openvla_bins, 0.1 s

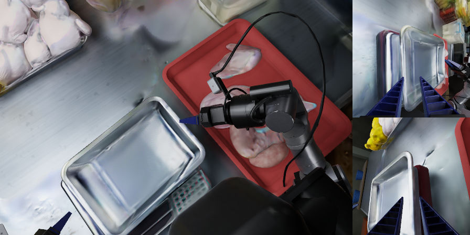R 26 6 916, -85 5 53, 52 -13 85, 32. L -276 250 774, 27 -51 81, 51 -64 -58, 32. Camera 1026, 0 -33 -94

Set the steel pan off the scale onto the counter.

126 129 130 128 128 128 76 128 128 128 128 128 128 80
